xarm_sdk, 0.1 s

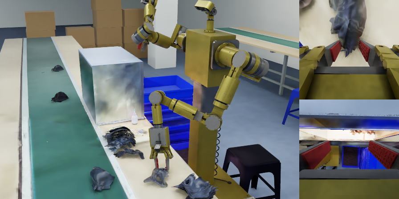R 265 -497 412, 32 2 -95, 3 -100 -1, 83. L 461 414 12, 0 30 -95, 76 -62 -19, 46. Camera 990 1676 870, -32 -88 -34, -94 34 0
right.set_servo_cartesian([264.5, -497.0, 411.6, -179.6, -18.5, 1.5])
right.set_gripper_position(850)
left.set_servo_cartesian([460.9, 414.0, 12.3, -168.5, -13.5, 48.2])
left.set_gripper_position(471)

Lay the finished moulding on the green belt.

right.set_servo_cartesian([264.5, -497.0, 411.6, -179.5, -18.6, 1.6])
left.set_servo_cartesian([460.7, 414.0, 12.3, -168.4, -13.4, 48.2])
left.set_gripper_position(3)
